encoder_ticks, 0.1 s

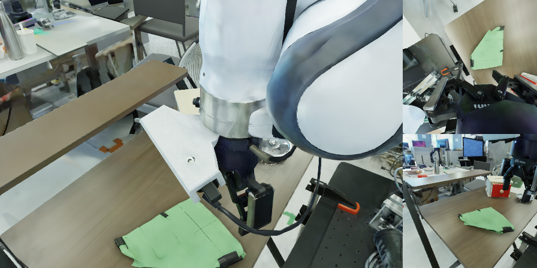R joints 16 2 2 -150 -5 152 134, 418 135 154, 1 0 -100, 93 -38 1, 89. Camera 255 402 528, 50 -63 -60, -78 -62 0
2226,2070,2068,345,1996,3781,3569,89

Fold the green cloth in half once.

2226,2078,2069,349,2002,3778,3565,89
